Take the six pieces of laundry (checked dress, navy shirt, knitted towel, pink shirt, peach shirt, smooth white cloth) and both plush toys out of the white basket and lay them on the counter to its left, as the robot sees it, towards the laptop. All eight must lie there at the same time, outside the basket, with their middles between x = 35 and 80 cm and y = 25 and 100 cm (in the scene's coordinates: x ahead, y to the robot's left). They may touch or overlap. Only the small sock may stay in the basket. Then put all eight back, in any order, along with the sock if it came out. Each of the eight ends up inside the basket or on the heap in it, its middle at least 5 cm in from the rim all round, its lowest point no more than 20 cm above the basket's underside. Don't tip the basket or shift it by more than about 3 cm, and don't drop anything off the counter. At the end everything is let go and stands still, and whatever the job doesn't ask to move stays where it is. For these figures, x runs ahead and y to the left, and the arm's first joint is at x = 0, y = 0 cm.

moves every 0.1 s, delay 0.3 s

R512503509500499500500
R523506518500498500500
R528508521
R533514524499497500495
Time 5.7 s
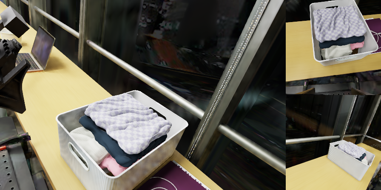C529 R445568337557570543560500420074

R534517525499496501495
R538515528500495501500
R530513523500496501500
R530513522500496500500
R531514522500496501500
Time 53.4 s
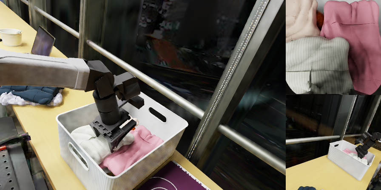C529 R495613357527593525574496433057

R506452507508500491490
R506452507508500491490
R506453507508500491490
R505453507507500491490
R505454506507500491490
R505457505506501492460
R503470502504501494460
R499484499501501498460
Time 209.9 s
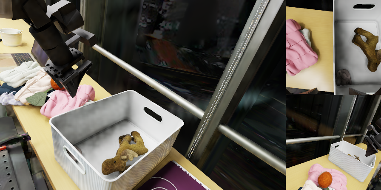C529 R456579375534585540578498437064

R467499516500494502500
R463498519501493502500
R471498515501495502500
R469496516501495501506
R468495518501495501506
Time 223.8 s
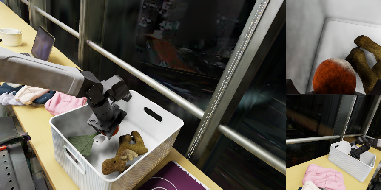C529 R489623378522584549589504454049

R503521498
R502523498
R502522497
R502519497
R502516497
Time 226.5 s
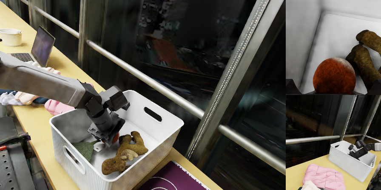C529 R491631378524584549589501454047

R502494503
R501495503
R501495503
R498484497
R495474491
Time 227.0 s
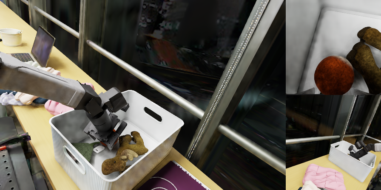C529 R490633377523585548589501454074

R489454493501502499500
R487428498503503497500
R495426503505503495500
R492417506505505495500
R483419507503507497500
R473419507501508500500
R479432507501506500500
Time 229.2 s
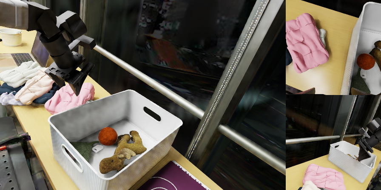C529 R451586389522585548591501458073

R467475505503498498500
R466474507504498499500
R465475506504498499500
R460476506503497499500
R469477503503498499500
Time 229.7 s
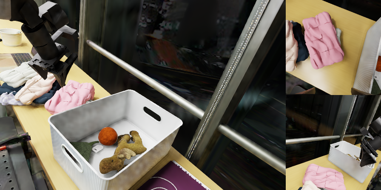C529 R437584394518585550594501465073

R465476505503497499500
R464476504503498499500
R460475505503497499500
R469476501503499500500
R468475501503498500500
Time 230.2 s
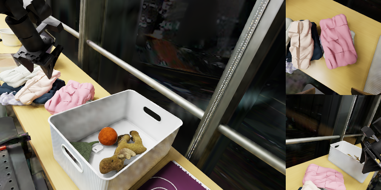C529 R424583399515585551596500472073

R471475500503499500500
R473474501503499500500
R476472501504499500500
R479471501504499500500
R484471502505500499500
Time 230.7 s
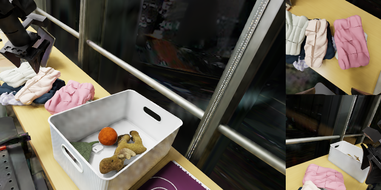C529 R411582402511585551598500478073

R488472501505501499500
R489475500504501499500
R490475500504501500500
R490475501504501500500
R490476501504501500500
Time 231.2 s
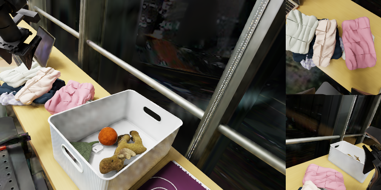C529 R404581404510585551598500482073

R490479500504501500500
R493482499
R496482498
R498482497503502500500
R499482497503502500500
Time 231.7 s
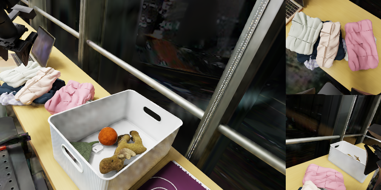C529 R401579405509584553599500483073

R499482497503502500500
R498482497503502500500
R498482498503501500500
R499483499503501500500
R499486499
R499491498
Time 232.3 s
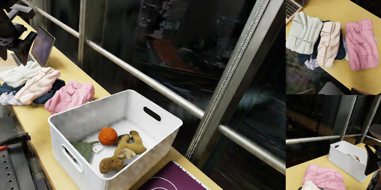C529 R401578405510584553598500482073

R499496499
hold
R500503500
R500503500
R500503500
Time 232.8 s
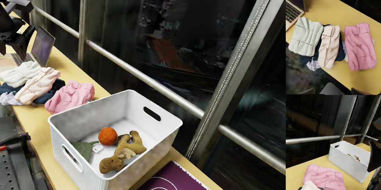C529 R401574405510583555598500481073

R500503501
R500503501
R500503500
R500503500
R500503500
R500503500
R502516508499501501500
R504528516498503503500
R505531518498504503500
R507542525497505504500
R508545531498506505500
R510545537500507505500
R508531531502506503500
R510530531503506503500
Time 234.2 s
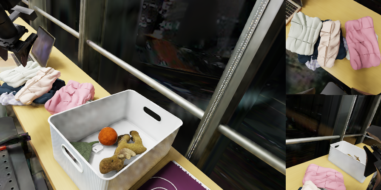C529 R401583407509587549597503478073

R511531532503507504500
R513537538503508504500
R512534529502506503500
R512540525500506504500
R513541524500506504500
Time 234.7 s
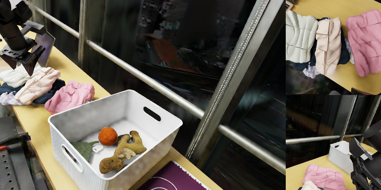C529 R401594416509588547596506471073

R514543528501507504500
R512551522499506504500
R510555517497505504500
R509553513497504503500
R509548512498503502500
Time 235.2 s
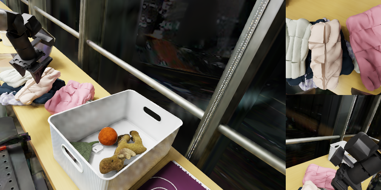C529 R403607423509589544593508465073

R508542509
R509537511501502501500
R509527511502501501460
R508524508501501501460
R508521507501501501460
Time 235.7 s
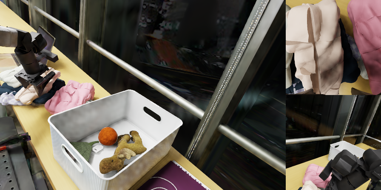C529 R403621424507592539592508463073

R508516508502501501462
R508514508503501501484
R507514508502501501495
R506513507502501501495
R506511507502501500495
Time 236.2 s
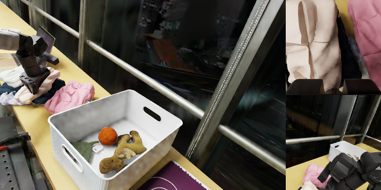C529 R404623425508592538592508462005

R504501503
R503492501
R501478497
R500465494502500500496
R500453490
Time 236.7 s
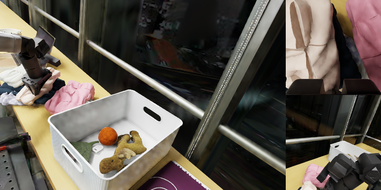C529 R405625425507592538592508462004

R499441487503500499500
R498436486503500499500
R497435485
R496446485
R495458486
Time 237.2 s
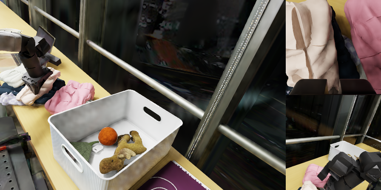C529 R406621425508591540592509461000

R495464486
R495464487
R496464488
R496464488
R496465490
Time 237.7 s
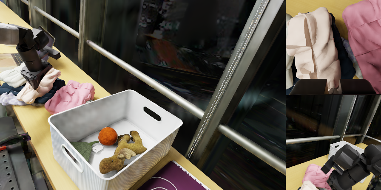C529 R406616425508591541592509461000

R497471492
R497481494
R498494496
R498504497
R498508497
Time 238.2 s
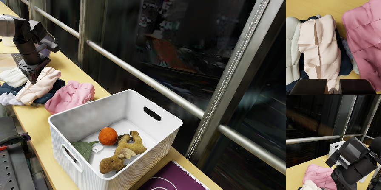C529 R405606423509590543592510462000

R498508499
R499507501
R499507501
R499507501
R499507501
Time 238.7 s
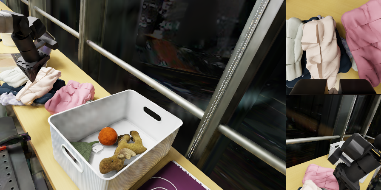C529 R405605422508591542592509461000

R499506501
R500506501
R500506501
R500506501499500500540
R500506501500500500540
R500506501500500500540
R501506500500500500540
R500506500500500500527
R500505501500500500515
R500502502
R501499503
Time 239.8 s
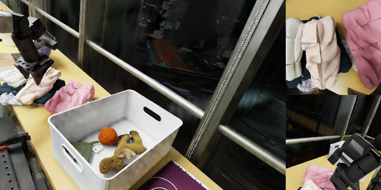C529 R405606421508591541592509461074

R501500502
R505498511505498500500
R509497520510496499500
R513498532516493500500
R518500540520491501500
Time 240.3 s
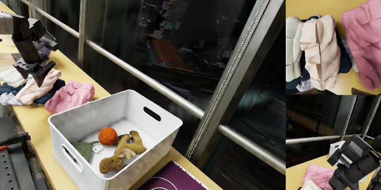C529 R405607422508590542592509461074

R519514536516492501500
R517527531512493501500
R509537519504495502500
R502540510499496502500
R499533505497497502500
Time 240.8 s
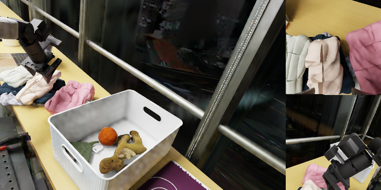C529 R411609434506581559594515470074

R500521506
R500504509
R500498508503498501500
R500498508502499501460
R500498507502499501460
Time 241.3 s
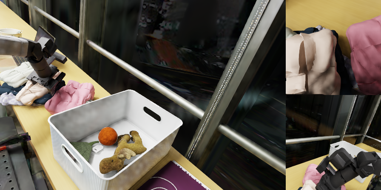C529 R411623435503583555595515472074

R496498506502498502460
R492499503501498503461
R491499503501498502464
R491498503501498502465
R492498503501498502465
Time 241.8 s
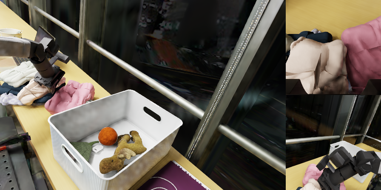C529 R414623436505583556595514471036

R492490501
R492483498
R493470495502499502490
R493457491502499501490
R492445488503499501490
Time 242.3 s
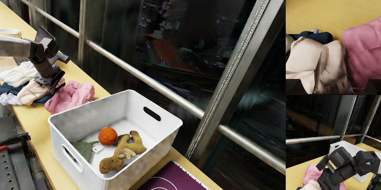C529 R414623436505582556595514471036

R492433485503499501490
R494432485504499501490
R498436485504501500490
R504450486502502499490
R508462486501503498490
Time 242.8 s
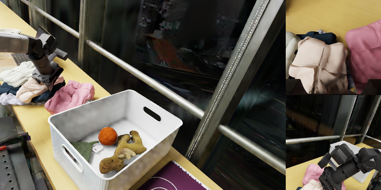C529 R411616435501582558595517474036

R510471486500504498490
R511471488500504497490
R512470489501504497490
R512470489501504497490
R511469491502504496490
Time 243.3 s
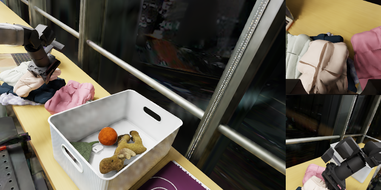C529 R409610435498581559595519476036

R510471494503504496490
R510478497503503497490
R509490499501503498490
R507503499
R505509499
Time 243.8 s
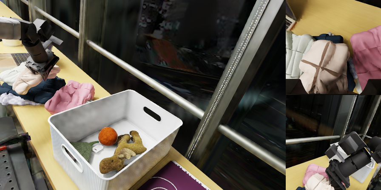C529 R409602433500580560595518476036

R503508500
R501507501
R500507502
R499507502
R499507502
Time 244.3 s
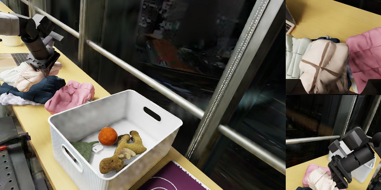C529 R411601432502580560595517473035

R499507502
R500507502
R499506501
R499505500
hold
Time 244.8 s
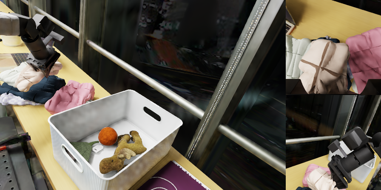C529 R411601432502580560595517473035

hold
hold
R504487495503500498490
R508473491505500496490
R515451484508500494490
R523420485515500490490
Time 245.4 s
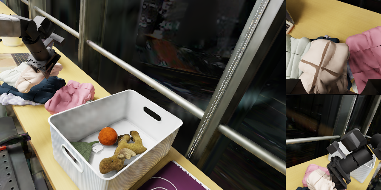C529 R411603432502581559595517473035

R521416493517499490490
R516428500517499490490
R515433497515498489490
R516436489513498488490
R526431478512500486490
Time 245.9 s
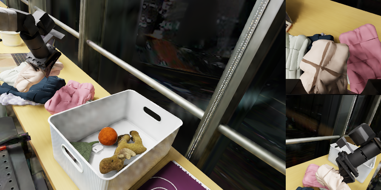C529 R416591426506578562594516471035

R537420472514502484490
R531430479513502486490
R531442479511503487490
R528457479508503489490
R529465477506503489490
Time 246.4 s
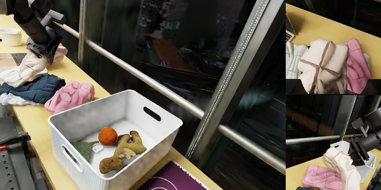C529 R425574419515570569595509470035

R524469482506502490490
R529468480507504489490
R532466478507505489490
R537465475507506489490
R530465482508504489490
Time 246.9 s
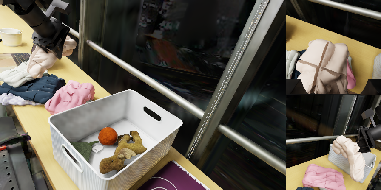C529 R435569412523569569593504465035

R531468481507504489490
R531471480506504489490
R535473477506505489490
R529473481506504490490
R531472480505505489490
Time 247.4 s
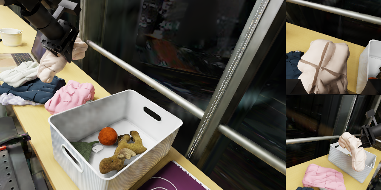C529 R447567404532567567590500457035

R532470480505505488490
R536471477505506488466
R529471481505504489473
R531472480505505489474
R532473479504505488474
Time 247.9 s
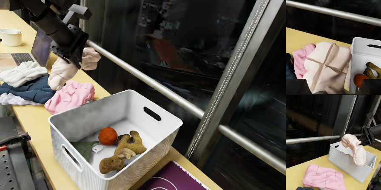C529 R459567396540567563586497449027

R536473477504506488474
R530474482504504489490
R532476481503505489490
R534477481502505489490
R539478480502506489490
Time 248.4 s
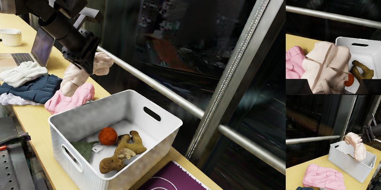C529 R472567387548565558580493441026

R533478485502504489490
R537485485501505490490
R538495486499504492490
R543501485498505493490
R534500488498504493490
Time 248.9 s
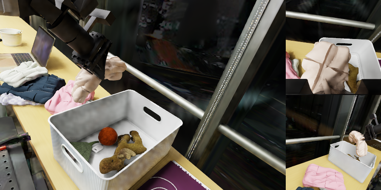C529 R482564378556563553575489434026

R530507488497504495490
R528512490496503496490
R531519491496503498490
R525514493496502497490
R520520493495501499490
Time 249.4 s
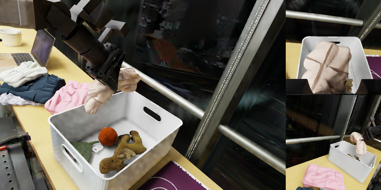C529 R493570372560565547570487430026

R515523496495500501490
R514529499495500502490
R510523499495499502490
R509528497494499503490
R510529497495499503490
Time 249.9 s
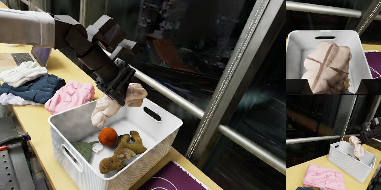C529 R500581371558570542568486428026

R512533498495499503490
R509525497495499502490
R509528499496499502490
R508525501497499501490
R511523503
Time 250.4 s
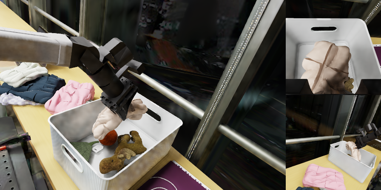C529 R503596371553576537568487428026

R511519503
R512514504499498497490
R514509506500498495490
R516506507501498494490
R516504507501498494490
